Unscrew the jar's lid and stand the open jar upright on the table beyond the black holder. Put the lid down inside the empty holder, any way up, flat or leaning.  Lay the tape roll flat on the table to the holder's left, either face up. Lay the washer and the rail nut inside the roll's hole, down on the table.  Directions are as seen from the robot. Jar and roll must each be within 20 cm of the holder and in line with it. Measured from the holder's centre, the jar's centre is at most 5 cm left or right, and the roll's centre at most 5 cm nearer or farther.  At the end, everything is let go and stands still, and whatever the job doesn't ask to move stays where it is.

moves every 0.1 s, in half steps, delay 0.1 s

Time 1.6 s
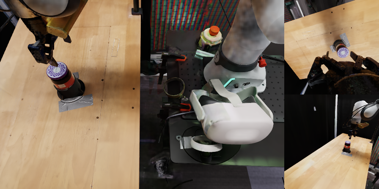C563 R439611338499600502473502404088e544488344

R458550471
R468532481
R474526489
R480520493
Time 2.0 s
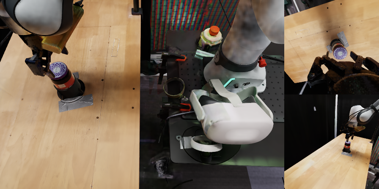C563 R435619334500600501473501404088e537492343

R482520493
R484520495
R485520494
R485518496
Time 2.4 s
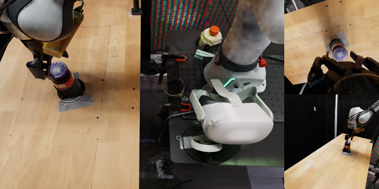C563 R434622334500600500472500404088e535493343

R485518496
R485514496
R486510498
R486504498
